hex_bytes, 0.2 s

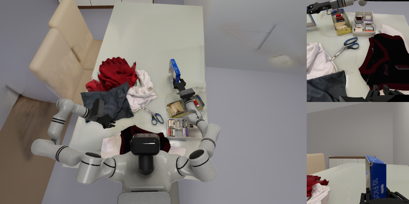R 168 1088 772, -30 7 95, 95 -1 30, 36. L -253 1059 416, 57 82 1, 1 0 -100, 16. Camera 1221, 0 88 47, 100 0 0

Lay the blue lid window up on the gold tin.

9C58017BE83C7EE67F817800800800800800800BDE
